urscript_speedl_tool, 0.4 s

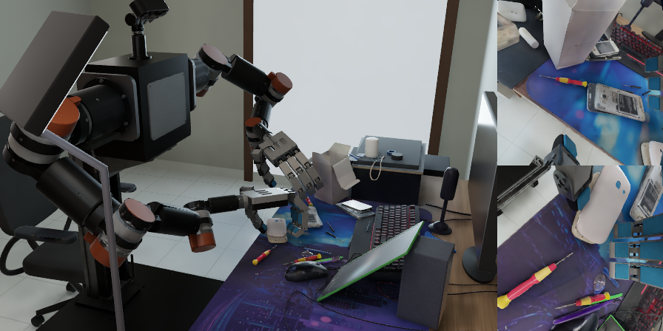R 84 719 1390, 12 99 -9, -97 14 20, 49, tips -99 -58 141, -111 -128 142, -78 -135 135, -52 -151 133. L 130 663 1622, 37 90 24, 76 -14 -64, 139, tips -104 37 147, -154 201 130, -125 218 128, -92 230 129. Camera 754, 0 34 94, 100 0 0

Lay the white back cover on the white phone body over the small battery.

speedl(in_tool([0.001, 0.002, -0.001, 0.02, -0.01, -0.14]), a=5) # right
rq_move(170) # right
set_thumb([0.000, 0.000, 0.000]) # right
set_index([0.000, 0.000, 0.000]) # right
set_middle([0.000, 0.000, 0.000]) # right
set_ring([0.000, 0.000, 0.000]) # right
speedl(in_tool([0.000, 0.000, 0.000, 0.00, 0.00, 0.00]), a=5) # left
rq_move(5) # left
set_thumb([0.000, 0.000, 0.000]) # left
set_index([0.000, 0.000, 0.000]) # left
set_middle([0.000, 0.000, 0.000]) # left
set_ring([0.000, 0.000, 0.000]) # left
